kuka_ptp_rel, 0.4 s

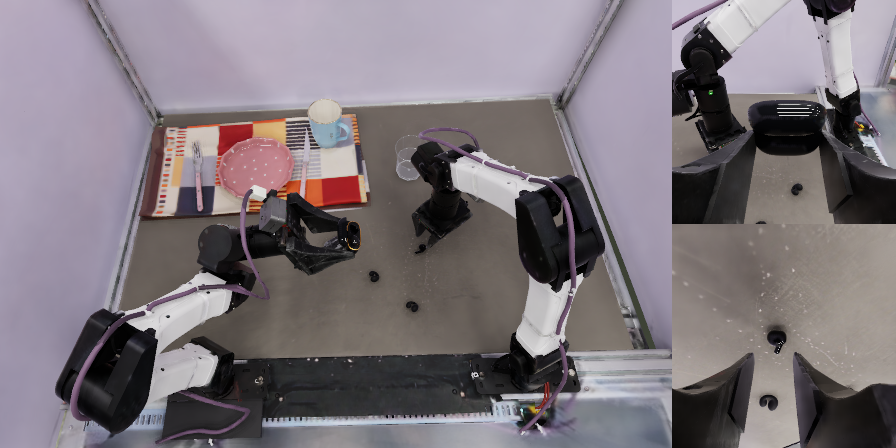R joints 24 108 76 -58 5 79, 299 -144 45, 3 -6 -100, -82 -58 1, 34. L joints -29 65 23 71 58 -26, 173 38 288, 0 -97 25, -100 1 1, 54. Camera -179 29 951, 50 3 -87, -1 -100 -5

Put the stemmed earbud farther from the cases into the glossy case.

R: PTP_REL {A1 0.03, A2 -0.11, A3 -0.13, A4 0.20, A5 0.21, A6 0.12}
R: GRIP(34.9)
L: GRIP(12.9)
